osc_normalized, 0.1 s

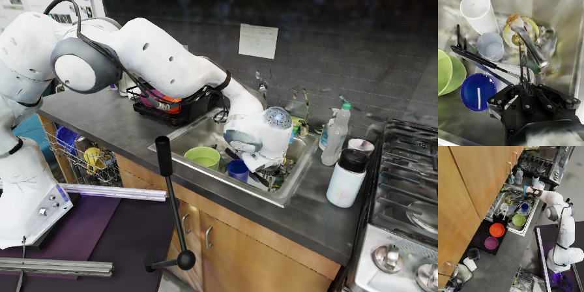R 722 182 84, 6 46 -89, 97 -24 -6, 7. Camera 594 -501 644, -5 84 -54, 100 7 1

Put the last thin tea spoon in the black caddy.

[-0.005, -0.060, 0.051, -0.031, 0.001, 0.024, 1.00]
